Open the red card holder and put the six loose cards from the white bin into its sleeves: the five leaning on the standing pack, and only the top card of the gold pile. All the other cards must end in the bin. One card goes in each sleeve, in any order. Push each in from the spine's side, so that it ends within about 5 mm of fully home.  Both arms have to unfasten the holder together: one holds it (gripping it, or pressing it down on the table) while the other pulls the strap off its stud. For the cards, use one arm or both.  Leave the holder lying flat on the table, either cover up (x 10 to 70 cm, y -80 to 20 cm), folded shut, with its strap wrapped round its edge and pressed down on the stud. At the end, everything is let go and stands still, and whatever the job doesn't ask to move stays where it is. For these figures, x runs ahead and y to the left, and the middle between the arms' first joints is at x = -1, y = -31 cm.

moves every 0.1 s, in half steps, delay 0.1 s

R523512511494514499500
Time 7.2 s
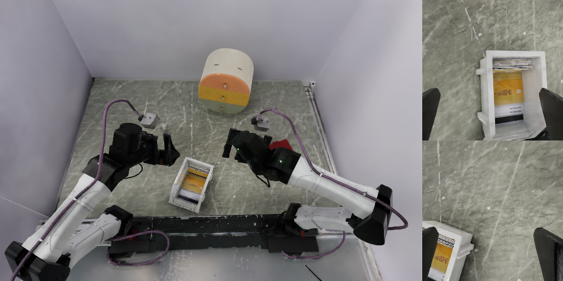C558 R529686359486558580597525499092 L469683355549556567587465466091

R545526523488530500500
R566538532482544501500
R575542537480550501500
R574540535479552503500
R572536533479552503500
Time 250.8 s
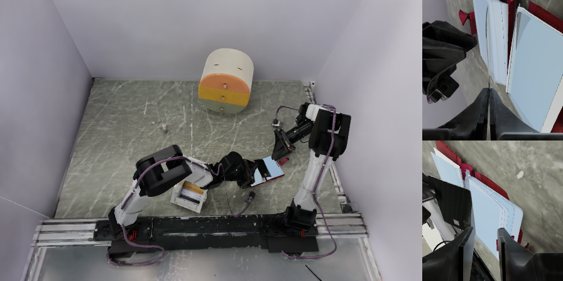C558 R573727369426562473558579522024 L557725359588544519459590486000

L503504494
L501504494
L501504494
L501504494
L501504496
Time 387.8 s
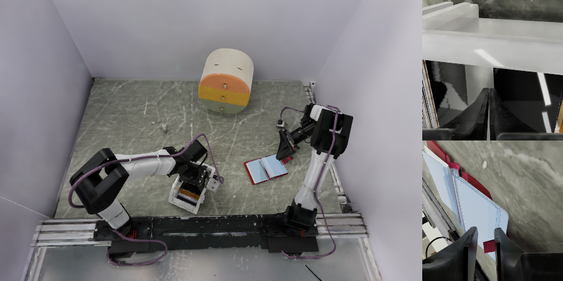C558 R578730371425561473557579520018 L492732345540592503462519410000

L499502476484502502500
L501502478486500502500
L501502480488500500500
L503500482488500500500
L502500484490500501500
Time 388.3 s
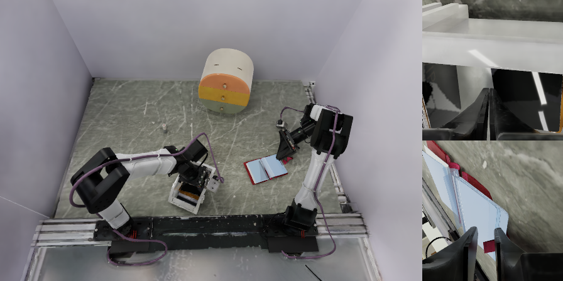C558 R578730371425561473557579520018 L492732343538592499461515409000

L502500488492500501500
L501500492
L499502494
hold
hold
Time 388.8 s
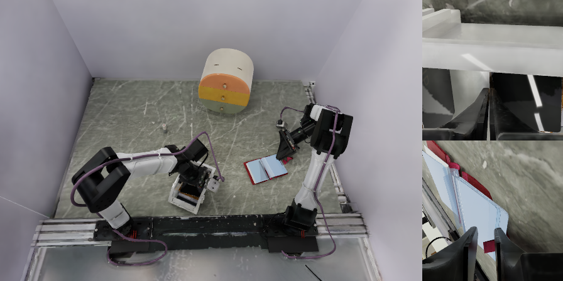C558 R578730371425561473557579520018 L492732342538592496461512408000

hold
L509498507503502490500
L518496515505502482500
L522500515504504474500
L522504515502504470500
L512506504499504478500
L507502495496506485500
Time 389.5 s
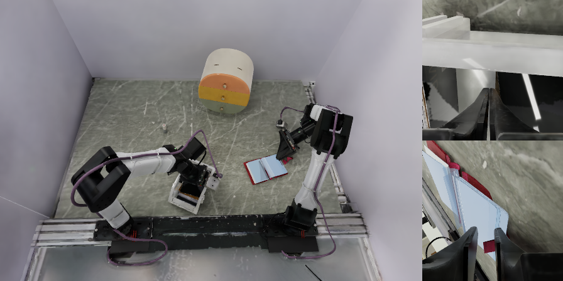C558 R578730371425561473557579520018 L494732343547588494464513408000

L502502488495506493500
L496502485494506497500
L492504487494504499500
L488504482492504503500
L487504480489504505500
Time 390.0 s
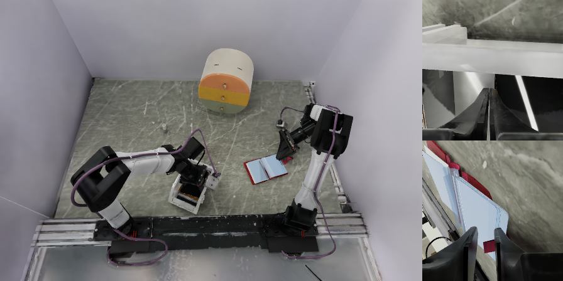C558 R578730371425561473557579520018 L495732341549586490463510408000

L486504482489504505500
L492504489493502503500
L493502493
L494502497
L494502497
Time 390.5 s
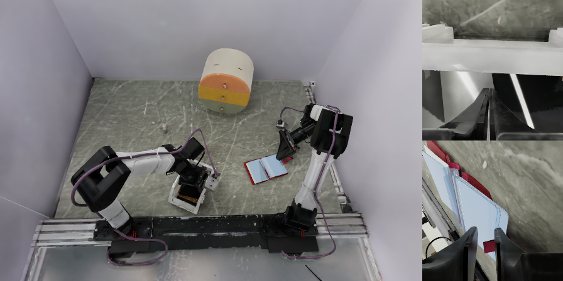C558 R578730371425561473557579520018 L494732339548587486462506408000

L494502497
L494502497
L496502497
L496502499
L496502499
L496502499
L496502499
hold
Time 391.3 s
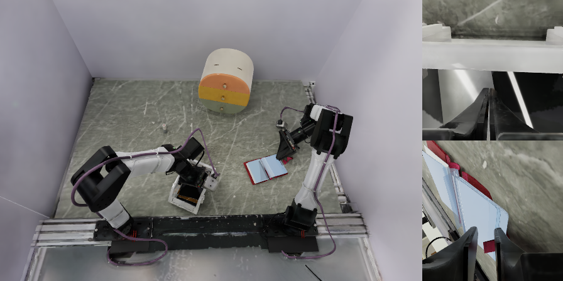C558 R578730371425561473557579520018 L494732338548587485462505408000

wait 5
L497502493493500503500
L496502487489500505500
L497502481483500508500
L497502477481500507500
L499502480483500506500
L501502482488500502500
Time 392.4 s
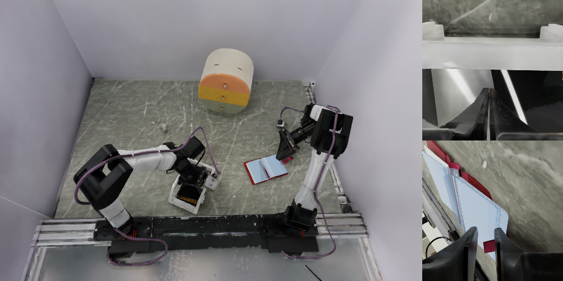C558 R578730371425561473557579520018 L493732337545587481462499408000

L502502486490500501500
L504502488492500499500
L503502490492500499500
L503502490494500499500
L503502490
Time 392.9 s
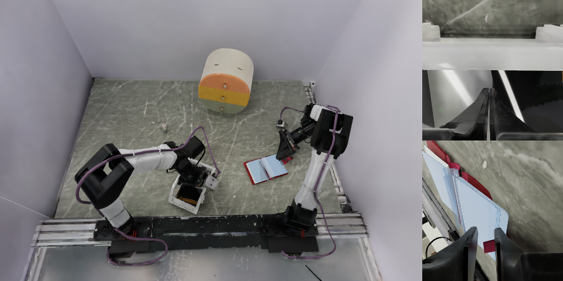C558 R578730371425561473557579520018 L493732337545587479462497408000

L503502490
L503502492
L501502494
hold
hold
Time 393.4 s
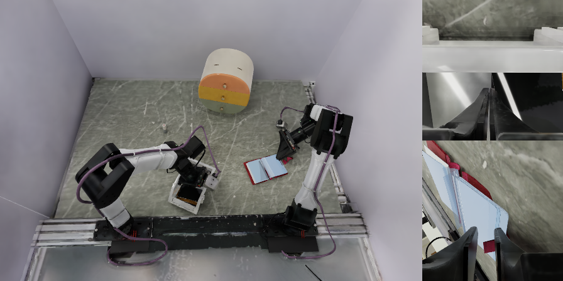C558 R578730371425561473557579520018 L493732336545586478461497408000

hold
L501500508504500501500
L503498519508500497500
L501482520522498499500
L499464522536498499500
L492458513551498497514
L488450510564496493507
L493456517562494489508
L500462528557492486500
